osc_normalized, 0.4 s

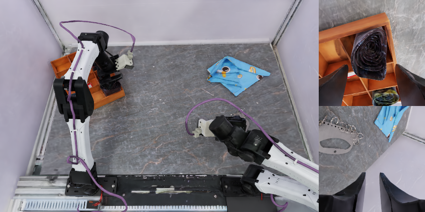R 206 -245 174, 78 -5 -62, 62 -7 78, 22. L 444 266 103, 3 -23 -97, -97 -22 3, 72. Camera -164 2 955, 49 4 -87, 1 -100 -4

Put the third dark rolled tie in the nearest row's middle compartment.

[0.000, 0.000, 0.000, 0.000, 0.000, 0.000, 0.50, -0.003, -0.001, -0.069, 0.000, 0.003, 0.000, -0.68]
